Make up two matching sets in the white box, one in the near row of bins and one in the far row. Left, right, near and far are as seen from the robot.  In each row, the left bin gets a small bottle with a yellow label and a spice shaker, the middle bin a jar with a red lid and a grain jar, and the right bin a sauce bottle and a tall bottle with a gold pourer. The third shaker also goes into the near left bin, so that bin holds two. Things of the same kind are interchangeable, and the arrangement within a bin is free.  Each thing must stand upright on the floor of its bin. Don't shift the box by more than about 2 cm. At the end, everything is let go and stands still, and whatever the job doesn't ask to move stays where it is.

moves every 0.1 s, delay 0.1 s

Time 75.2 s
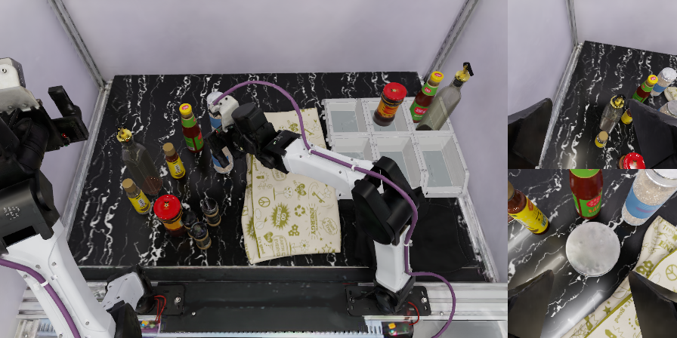C560 R473705388438554557567500574085 L406626352478520596598500522087

R484509517503501503500
R485506516504501504500
R488503513504500504500
R490501512503500503500
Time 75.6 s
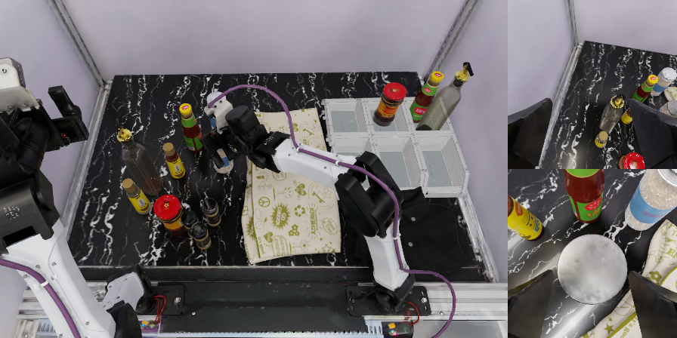C560 R470711392438554556567500574085 L406626352478520596598500522087

R492498510503500503495
R494494508503501503495
R496494506503501503492
R497494505502500502495
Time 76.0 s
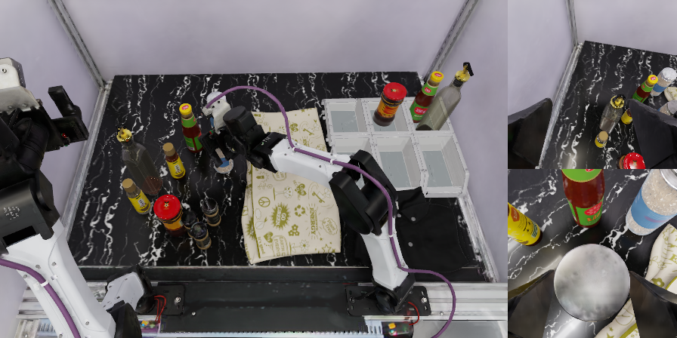C560 R468712393437553557567500574080 L406626352478520596598500522087

R497495505502500502493
R497495505502500502495
R498497504502500502492
R499499503501500501495
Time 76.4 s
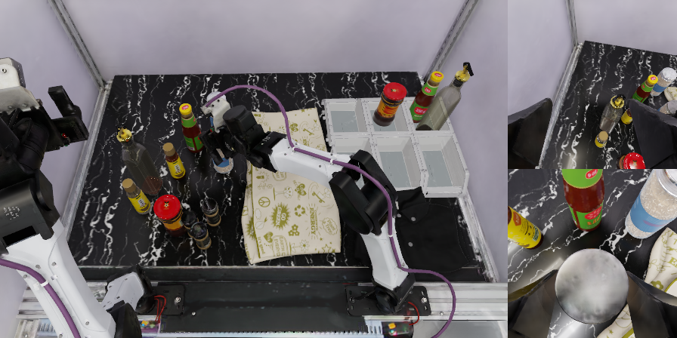C560 R467711394437552557567500574071 L406626352478520596598500522087

R499500502501500501460
R500501501500500500460
R501501501500500500460
R501501501500500500460
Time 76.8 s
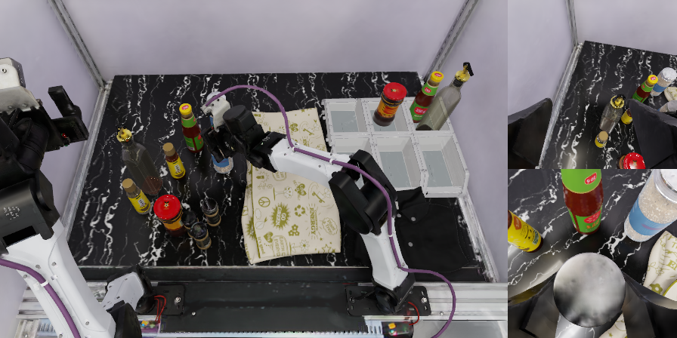C560 R467711394436551558567499574059 L406626352478520596598500522087

R501501501500500500460
R503490500501500501490
R505478500502500502490
R509460500
R512444499
R518434504501500501490
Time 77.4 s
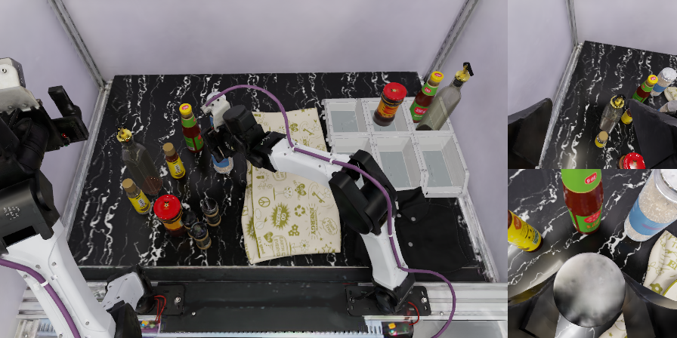C560 R467711394437552558567500574060 L406626352478520596598500522087

R522425511502500501490
R517427511504500503490
R513437507506500504490
R508453499506499504490
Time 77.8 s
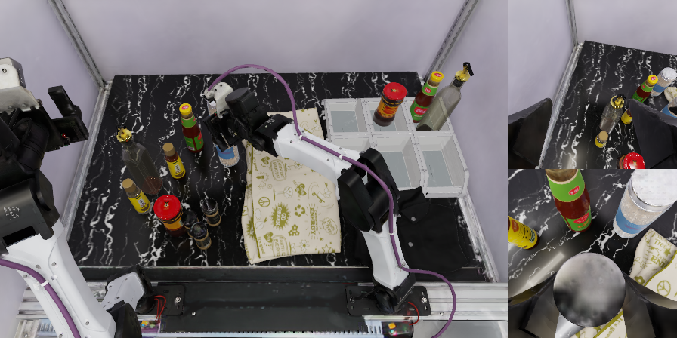C560 R471702398439556557568500573060 L406626352478520596598500522087

R506463493504498503490
R504462494505498504490
R502459496506499505490
R501458497507499506490
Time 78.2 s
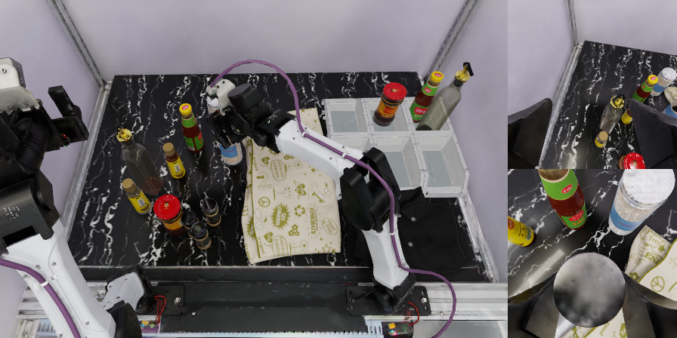C560 R473702398440558555568501573060 L406626352478520596598500522087

R501461498507499506490
R500469500506500505490
R499484501504500503490
R498499503
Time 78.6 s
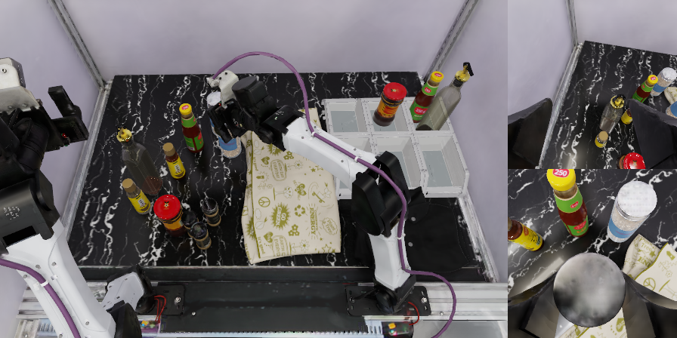C560 R474691397437552558568500574060 L406626352478520596598500522087

R497508504
R497509504
R497509503
R498509503
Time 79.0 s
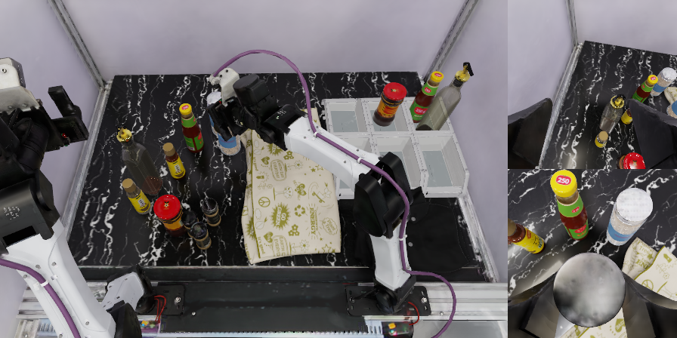C560 R474689397436550559568499574060 L406626352478520596598500522087

R498510503
R498511502
R499511501
R500509500
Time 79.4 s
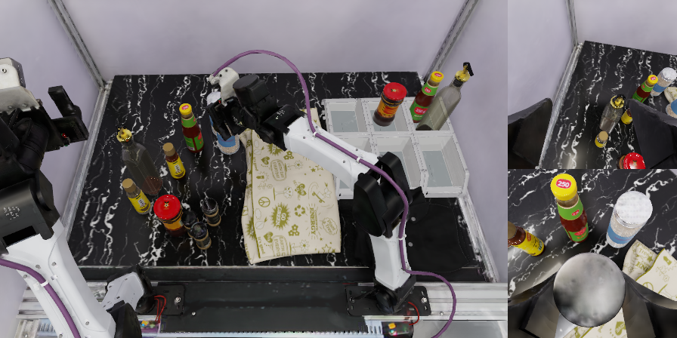C560 R473690397436549559568499574060 L406626352478520596598500522087

R500505500
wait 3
R507499500499501500490
R514497502499503500490
R527495504499506500490
R537492505499508500490
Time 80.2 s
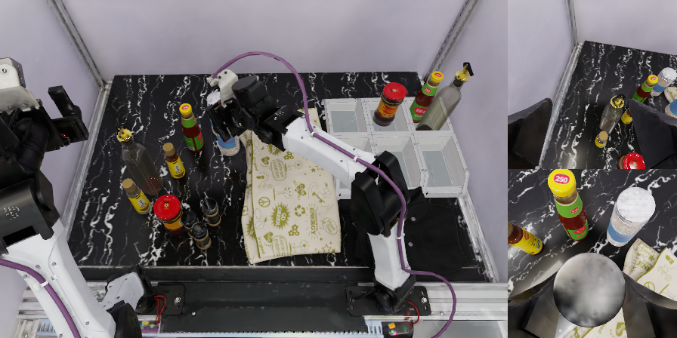C560 R473692398437551559568499574060 L406626352478520596598500522087

R555487508499512500490
R566473511501515501490
R575463511503517503490
R578460511504519503490
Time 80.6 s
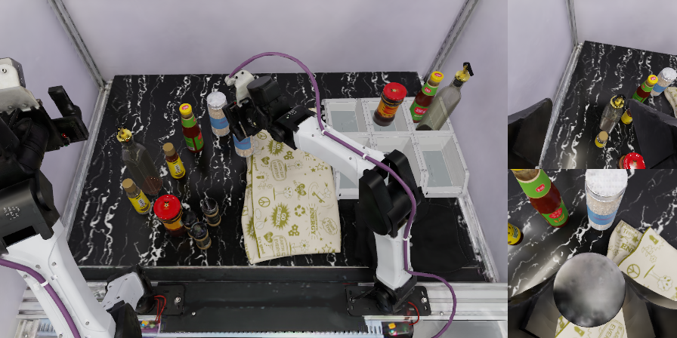C560 R486695401443554562574500568060 L406626352478520596598500522087

R580467509503519502490
R579476509501519501490
R579484508499519500490
R579489507498520500490
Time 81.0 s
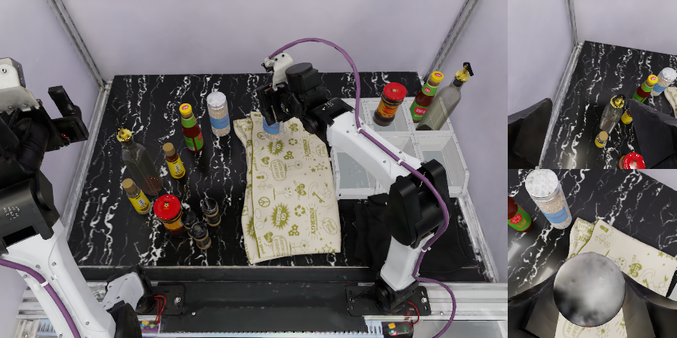C560 R508685407453550573584499554060 L406626352478520596598500522087

R579492505498520500490
R579491504498519500490
R579490503499519500490
R578489504499519500490
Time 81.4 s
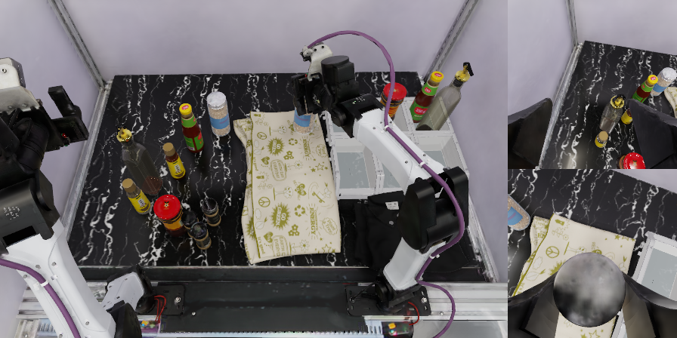C560 R531684412467550580592499538060 L406626352478520596598500522087

R577491503499519500490
R576492502499518500490
R575492501498518500490
R575490501499518500490
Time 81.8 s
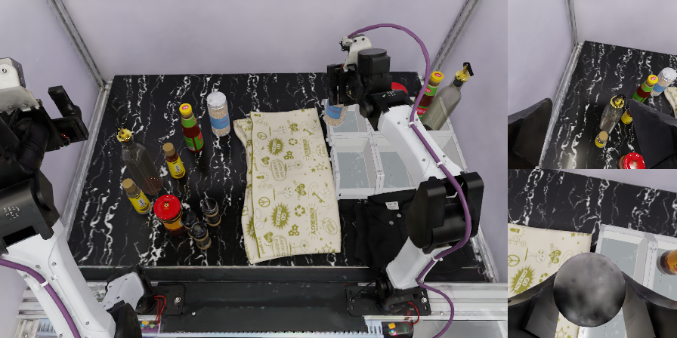C560 R554682417482550585598499521060 L406626352478520596598500522087

R573489502499518500490
R571486504500517500490
R565488506501516500490
R560494508501515500490
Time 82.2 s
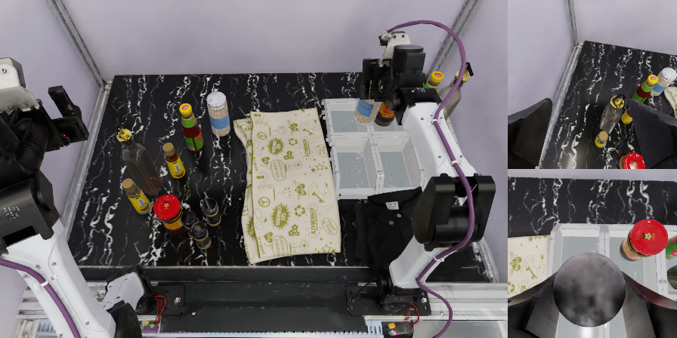C560 R577681419498551586600499503060 L406626352478520596598500522087

R548509507499512500490
R539517507498510500490
R525517506499507500490
R516515504501505500490
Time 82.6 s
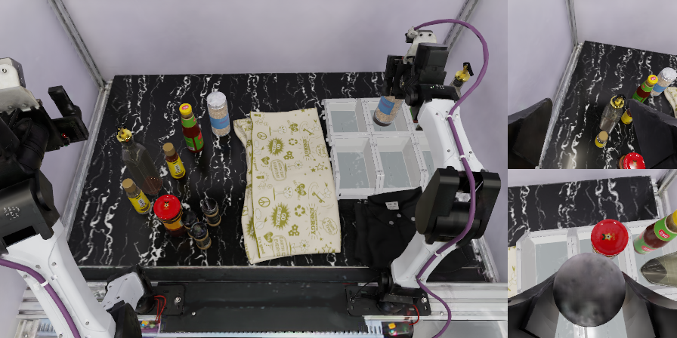C560 R591683421507552585600500492060 L406626352478520596598500522087

R509509502502503500490
R507508500501503500490
R507505499
R506503499
